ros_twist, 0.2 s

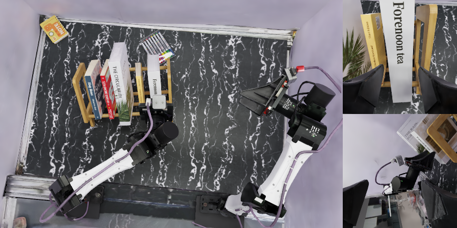R 388 -270 408, 48 86 -18, -5 -18 -98, 90. L 379 3 215, 92 10 -39, 9 -100 -3, 60. Camera 212 -69 1231, 13 1 -99, 8 -100 0

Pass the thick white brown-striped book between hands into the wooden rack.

right_twist: {linear: {x: 0.000, y: 0.000, z: 0.000}, angular: {x: 0.00, y: 0.00, z: 0.00}}
right_gripper: {position: 0.090}
left_twist: {linear: {x: -0.090, y: 0.047, z: 0.051}, angular: {x: 0.00, y: -0.02, z: 0.02}}
left_gripper: {position: 0.067}
